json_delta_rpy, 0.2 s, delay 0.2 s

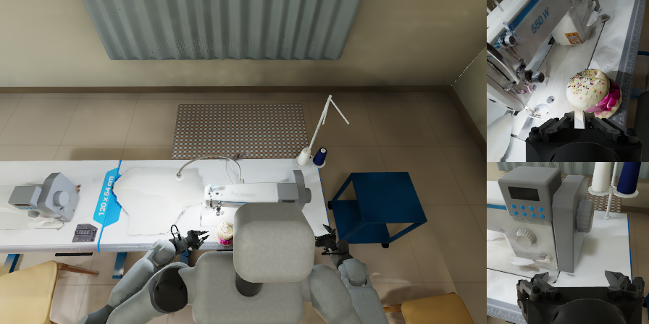R 286 -334 177, 76 21 -62, 26 -96 -1, 89. L 291 171 99, 48 -57 -67, -88 -33 -36, 15. Camera -116 31 1414, 53 -3 -85, -2 -100 2

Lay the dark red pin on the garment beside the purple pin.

{"left": {"position": {"x": 2.0, "y": -13.4, "z": -3.2}, "rotation": {"roll": -5.1, "pitch": 2.3, "yaw": 5.9}}}
